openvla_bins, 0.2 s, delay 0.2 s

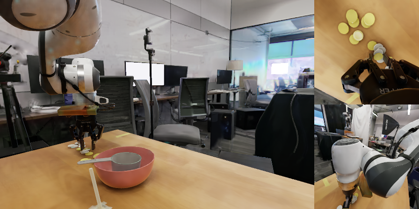R -279 172 753, 2 99 10, -100 2 2, 37. Camera 285, -2 -99 -14

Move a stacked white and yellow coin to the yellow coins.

127 114 125 128 128 128 48
